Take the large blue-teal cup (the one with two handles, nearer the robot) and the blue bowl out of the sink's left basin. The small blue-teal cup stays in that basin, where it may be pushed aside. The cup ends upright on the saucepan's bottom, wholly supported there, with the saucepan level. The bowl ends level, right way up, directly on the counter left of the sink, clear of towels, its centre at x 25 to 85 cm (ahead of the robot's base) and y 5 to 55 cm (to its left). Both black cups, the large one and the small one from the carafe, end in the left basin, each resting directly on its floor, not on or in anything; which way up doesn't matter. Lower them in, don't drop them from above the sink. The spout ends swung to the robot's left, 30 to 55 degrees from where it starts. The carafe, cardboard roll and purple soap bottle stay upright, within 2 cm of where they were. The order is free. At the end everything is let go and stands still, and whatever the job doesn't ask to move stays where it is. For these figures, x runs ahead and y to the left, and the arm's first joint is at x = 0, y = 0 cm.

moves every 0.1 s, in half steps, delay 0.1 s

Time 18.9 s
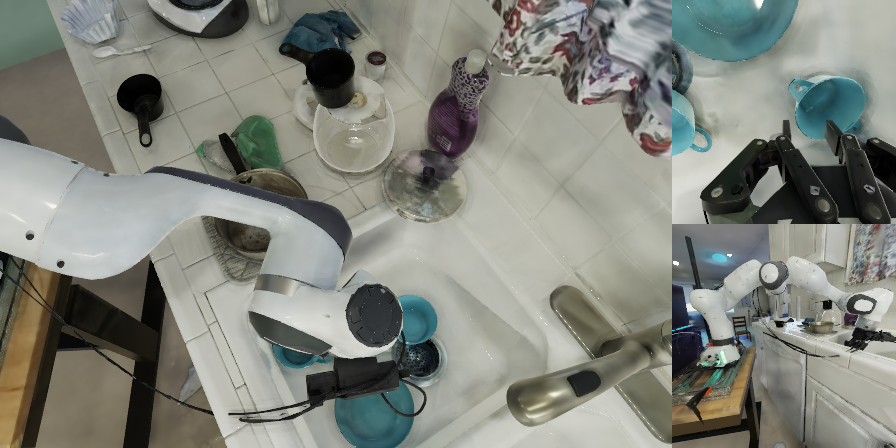C563 R492701296480597514404483479038e393598309

R506498496
hold
hold
hold
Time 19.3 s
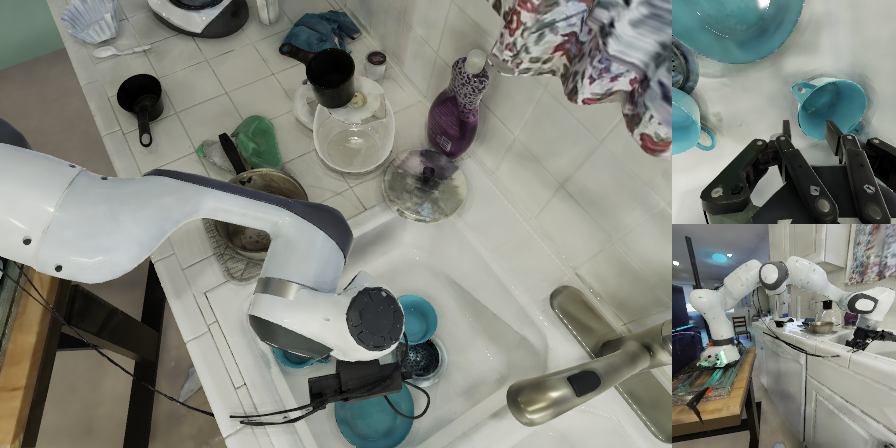C563 R493700296481597514404485479038e393599308

hold
hold
R496498500
hold
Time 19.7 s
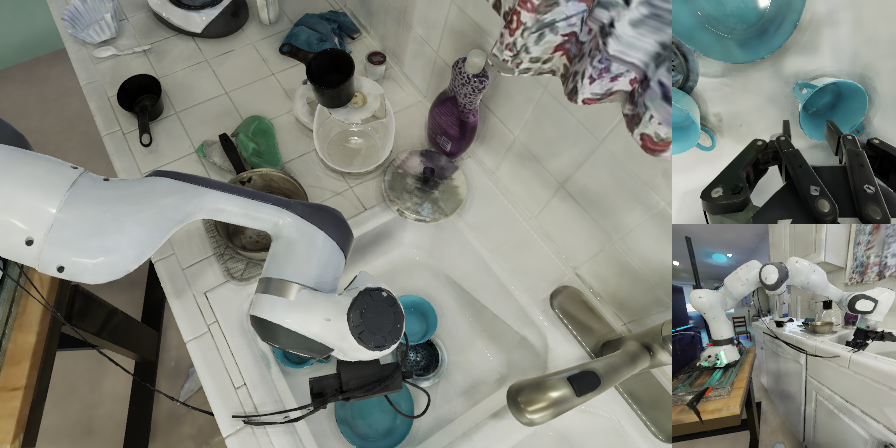C563 R493701296481597514404485478038e394599309

hold
R498510500494502500500
R498520502488506501500
R498534502484510501500
R498544504482512499500
R496560502484512499500
